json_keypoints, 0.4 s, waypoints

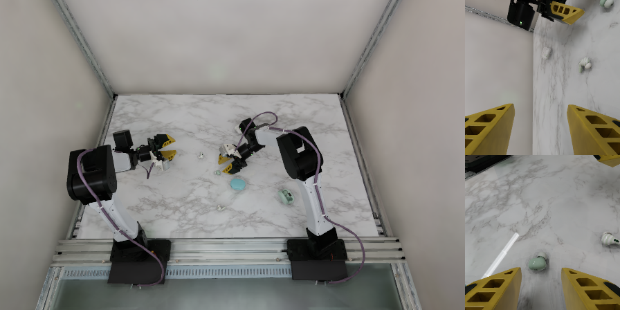R 321 27 34, -35 80 -49, 91 41 2, 40. L 376 217 105, 42 -88 -21, -36 6 -93, 52. Camera -167 -6 951, 51 -1 -86, -1 -100 1
{"right": {"points": [362.4, -69.0, 92.8, 293.4, 14.4, 33.0, 348.0, 39.0, 34.4]}, "left": {"points": [326.0, 323.2, 130.3, 363.5, 219.4, 71.2, 389.0, 215.2, 138.0]}}

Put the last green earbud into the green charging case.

{"right": {"points": [357.0, -58.4, 75.8, 286.8, 24.7, 16.6, 342.3, 49.9, 17.6]}, "left": {"points": [326.0, 323.2, 130.1, 363.5, 219.4, 71.1, 389.0, 215.2, 137.6]}}
